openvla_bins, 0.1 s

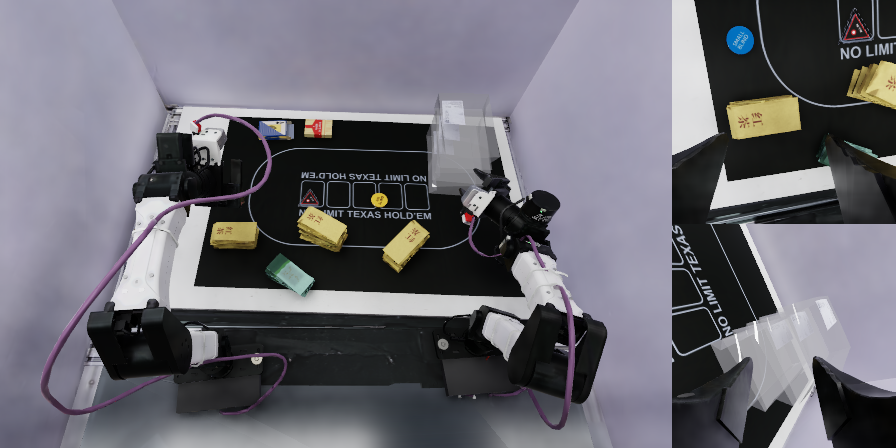R 322 -102 891, -59 -64 49, 42 -77 -49, 55. L -258 -65 846, 14 -18 97, 99 7 -13, 86. Camera 933, 2 -48 -88

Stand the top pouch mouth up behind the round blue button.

134 128 134 149 138 115 160 128 128 128 128 128 128 255
